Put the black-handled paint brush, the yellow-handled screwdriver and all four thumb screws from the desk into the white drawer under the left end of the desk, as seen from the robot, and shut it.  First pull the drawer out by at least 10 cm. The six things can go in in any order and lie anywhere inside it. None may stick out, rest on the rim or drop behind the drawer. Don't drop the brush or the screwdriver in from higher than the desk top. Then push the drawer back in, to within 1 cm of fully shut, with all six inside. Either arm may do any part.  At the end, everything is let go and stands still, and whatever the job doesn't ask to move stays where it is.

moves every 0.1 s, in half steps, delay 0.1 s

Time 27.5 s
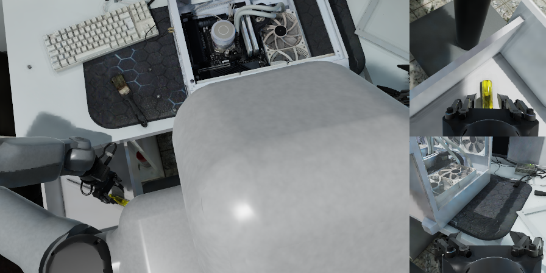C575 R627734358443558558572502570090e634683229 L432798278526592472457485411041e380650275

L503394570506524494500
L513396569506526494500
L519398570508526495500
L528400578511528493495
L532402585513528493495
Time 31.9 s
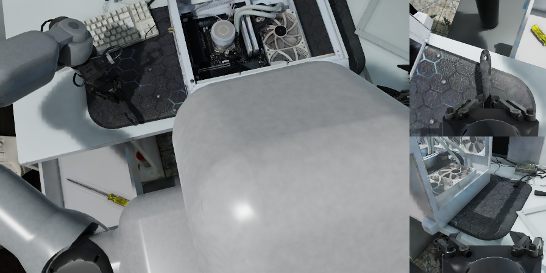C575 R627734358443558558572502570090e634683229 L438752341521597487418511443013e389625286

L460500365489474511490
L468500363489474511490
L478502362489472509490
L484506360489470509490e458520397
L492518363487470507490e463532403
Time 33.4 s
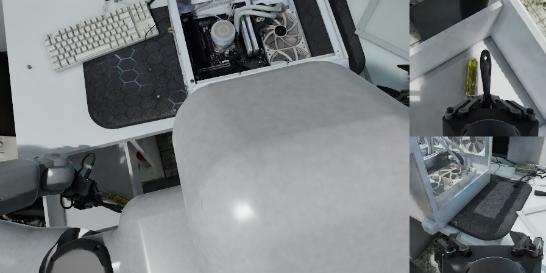C575 R627734358443558558572502570090e634683229 L418797270520597485470491405013e373646254

L485580481
L494544500500500502518
L496520500500500502518e511508535
L498508504502500500515e508498527
L494504500
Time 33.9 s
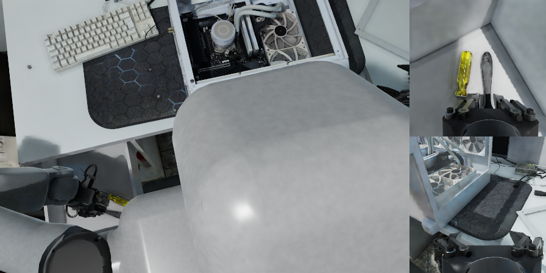C575 R627734358443558558572502570090e634683229 L416811267521597486473492404028e375655262

L496502500
hold
hold
L505470508
L511440513498498500500
L539416537498494500500
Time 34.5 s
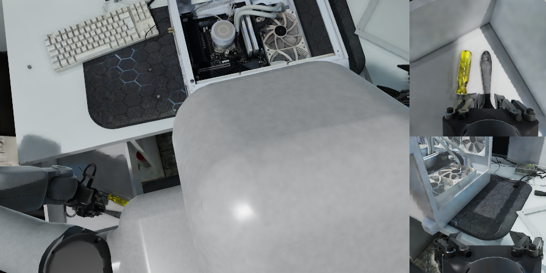C575 R627734358443558558572502570090e634683229 L416807268520597485473491404029e375652262

L560406555496490498500
L575402570498488494500
L571406574498488496500
L569410571498486496500
L567410575502486494500
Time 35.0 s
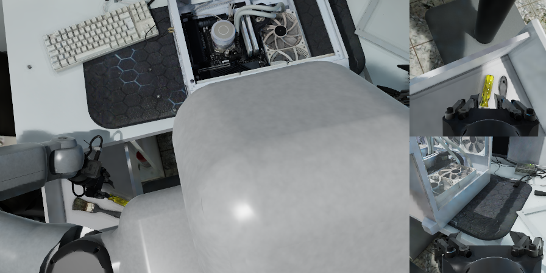C575 R627734358443558558572502570090e634683229 L430785281523596483483487402029e374642261

L565414575504486494500
L566418579504488494500
L572426586506490494500
L573432592508488497500
L575444594510490497500
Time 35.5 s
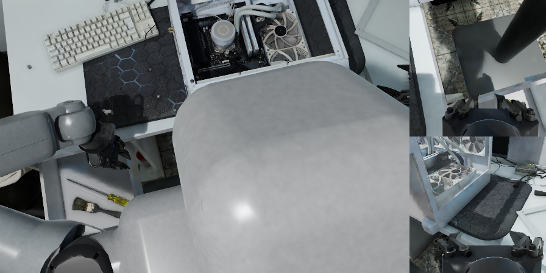C575 R627734358443558558572502570090e634683229 L447764301530595490496490401029e377636266

L575454596512492497500
L573470598510492499500
L573478600510492501500
L570490606512494501500e556492586
L568498607512494501500e564492587
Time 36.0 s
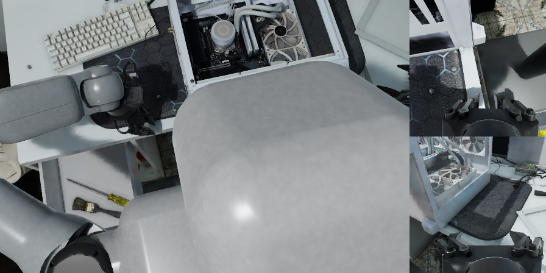C575 R627734358443558558572502570090e634683229 L466755325531595500504499400029e385635282

L548504586510496503500
L533508565508498503500
L516508531
L505502512e513490511
Le506486504
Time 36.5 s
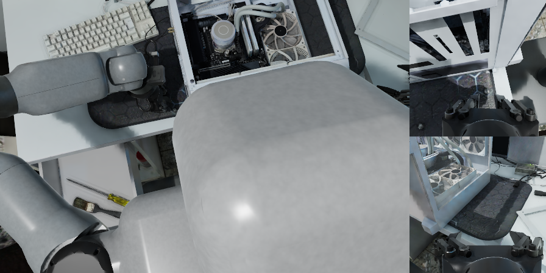C575 R627734358443558558572502570090e634683229 L476756341530595507506506400029e395635296

hold
hold
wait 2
L504520498
L508540499
L508544495
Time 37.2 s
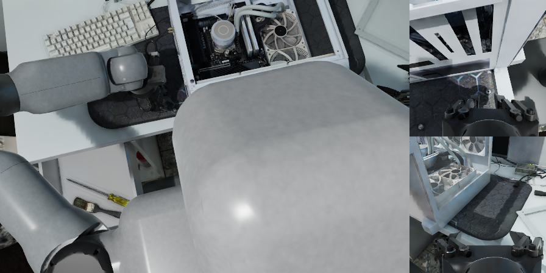C575 R627734358443558558572502570090e634683229 L476758341530595508506506400029e397634297

L506534498e522498522
L506524500e524488522
L500520502
L498512502500498500471
L500506498500500500471
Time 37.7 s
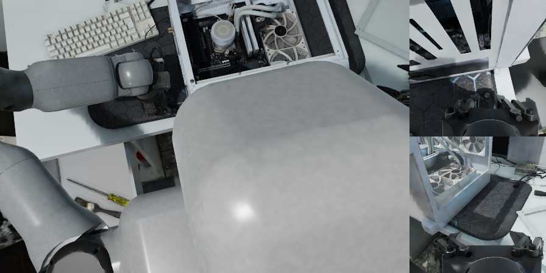C575 R627734358443558558572502570090e634683229 L478765341530595507506506400024e401636301

L498502500500500500481e506494502
L498500500500500500491
L498500500500500500491
L500500500500500500491
L492474497
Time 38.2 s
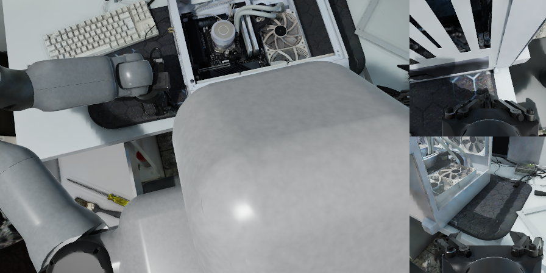C575 R627734358443558558572502570090e634683229 L478766341530595508506506400010e401635301

L482446497
L478432498
L480434496e494436475
L490462495e503454488
L494488498
